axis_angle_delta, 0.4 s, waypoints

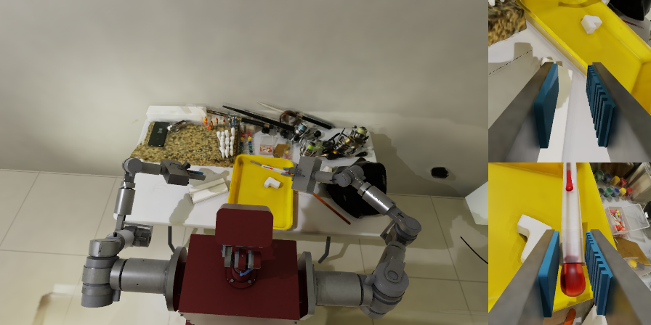R 535 -169 126, 48 59 -65, 87 -25 42, 18. L 482 200 136, 23 -82 -53, -76 -49 43, 20. Camera -165 0 1211, 56 1 -83, 6 -100 2

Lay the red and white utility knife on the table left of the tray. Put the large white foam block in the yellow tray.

right position: -0.5 -0.3 -0.8; rotation: -0.30 0.95 0.02 0.9; gripper: 0.0
left position: -2.3 6.2 -3.4; rotation: 0.57 -0.72 -0.39 18.4; gripper: 5.0
